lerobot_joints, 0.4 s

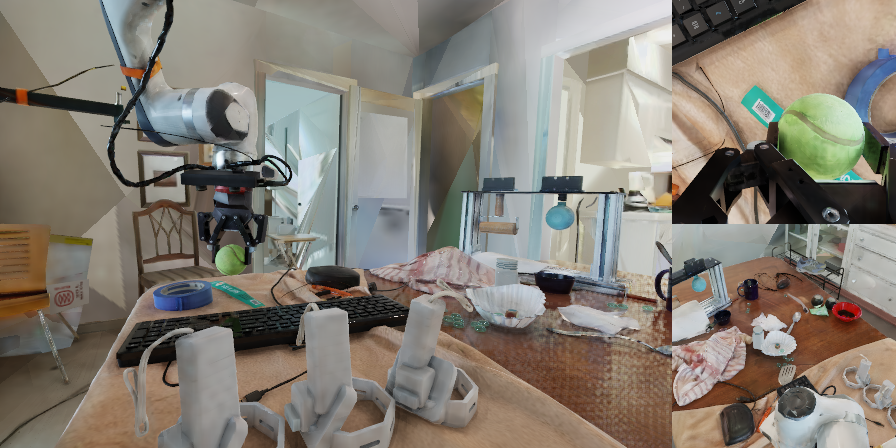R joints 19 16 10 -128 -5 141 -11, 468 259 98, -3 -2 -100, -68 73 1, 63. Camera 173 -392 228, 66 75 -7, 75 -66 3
{"j1.pos": 18.7, "j2.pos": 15.7, "j3.pos": 10.0, "j4.pos": -128.3, "j5.pos": -5.4, "j6.pos": 141.2, "j7.pos": -11.0, "grip.pos": 72}

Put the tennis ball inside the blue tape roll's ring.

{"j1.pos": 23.2, "j2.pos": 13.6, "j3.pos": 12.9, "j4.pos": -132.7, "j5.pos": -5.8, "j6.pos": 145.2, "j7.pos": -5.5, "grip.pos": 26}
